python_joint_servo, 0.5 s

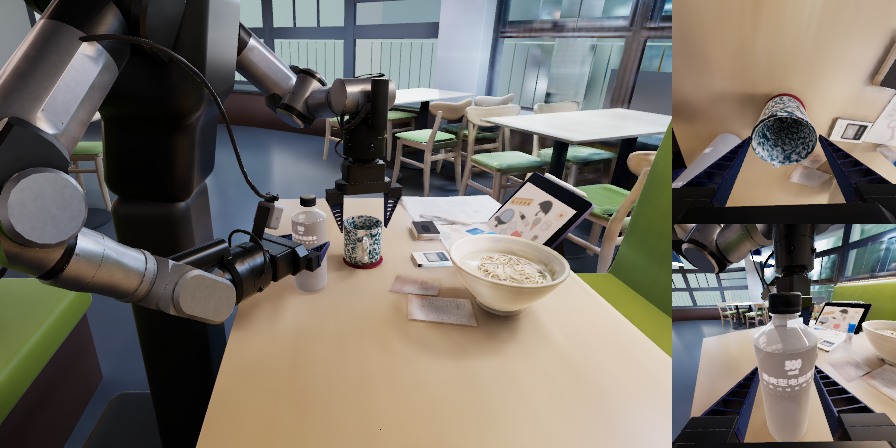R joints 9 -44 50 -96 -4 -37 -82, 225 -37 102, 58 82 0, 82 -58 0, 70. L joints -50 30 -46 -100 52 99 -77, 338 67 86, 0 -1 -100, 97 25 0, 102. Camera 254 -821 468, 2 92 -39, 100 -3 0
right.servo_j([0.153, -0.770, 0.866, -1.679, -0.073, -0.645, -1.429])
right.gripper.move(0.070)
left.servo_j([-0.879, 0.529, -0.799, -1.739, 0.901, 1.730, -1.352])
left.gripper.move(0.102)

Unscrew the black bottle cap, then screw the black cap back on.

right.gripper.move(0.026)
left.servo_j([-1.088, 0.583, -0.820, -1.908, 1.149, 1.852, -1.314])
left.gripper.move(0.103)
